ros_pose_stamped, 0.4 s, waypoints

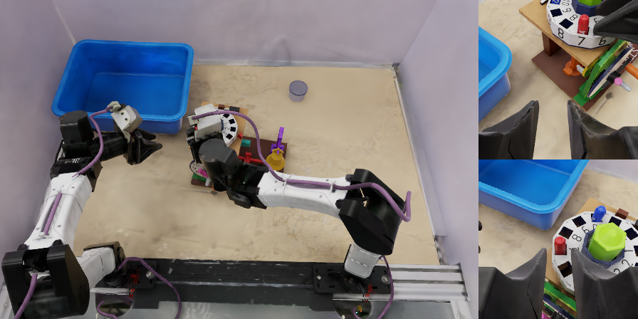R 312 99 223, 90 41 -17, 42 -91 1, 24. L 301 214 200, 57 -77 -28, -80 -59 1, 30. Camera -158 -1 963, 47 0 -88, 2 -100 2
right_pose: {position: {x: 0.3118, y: 0.0985, z: 0.2233}, orientation: {x: -0.748, y: -0.167, z: -0.629, w: 0.131}}
right_gripper: {position: 0.0244}
left_pose: {position: {x: 0.3006, y: 0.2136, z: 0.2002}, orientation: {x: 0.717, y: -0.358, z: 0.532, w: 0.273}}
left_gripper: {position: 0.0299}

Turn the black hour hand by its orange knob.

right_pose: {position: {x: 0.2735, y: 0.0467, z: 0.2578}, orientation: {x: -0.735, y: -0.190, z: -0.596, w: 0.260}}
right_gripper: {position: 0.0241}
left_pose: {position: {x: 0.2365, y: 0.1808, z: 0.2248}, orientation: {x: 0.819, y: -0.233, z: 0.505, w: 0.141}}
left_gripper: {position: 0.0301}
